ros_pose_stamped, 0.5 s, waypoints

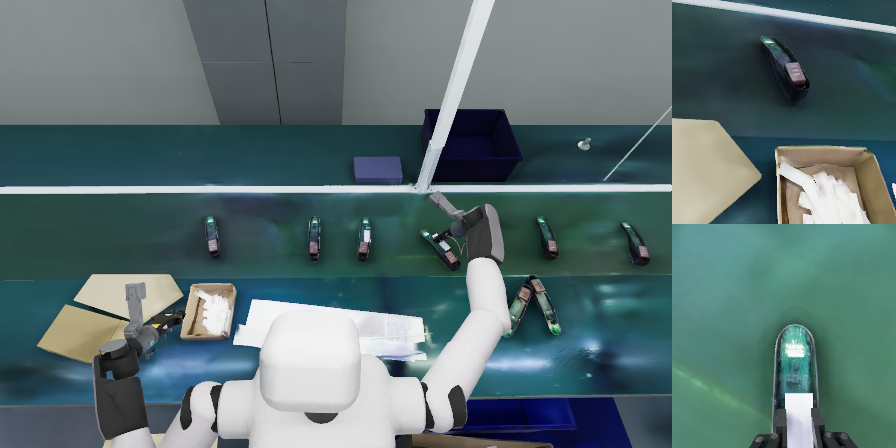R 604 -415 69, 32 16 -94, 51 -86 3, 18. L 319 448 115, 70 -16 -69, -4 -98 20, 26. Camera -120 -10 1258, 55 -2 -83, -2 -100 2
right_pose: {position: {x: 0.6045, y: -0.4153, z: 0.0695}, orientation: {x: -0.949, y: -0.260, z: -0.176, w: 0.035}}
right_gripper: {position: 0.0182}
left_pose: {position: {x: 0.3188, y: 0.4481, z: 0.1150}, orientation: {x: 0.920, y: 0.021, z: 0.379, w: 0.097}}
left_gripper: {position: 0.0255}

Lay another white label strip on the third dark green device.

right_pose: {position: {x: 0.6039, y: -0.4144, z: 0.0570}, orientation: {x: -0.949, y: -0.261, z: -0.175, w: 0.034}}
right_gripper: {position: 0.0303}
left_pose: {position: {x: 0.3187, y: 0.4484, z: 0.1148}, orientation: {x: 0.920, y: 0.023, z: 0.378, w: 0.099}}
left_gripper: {position: 0.0258}
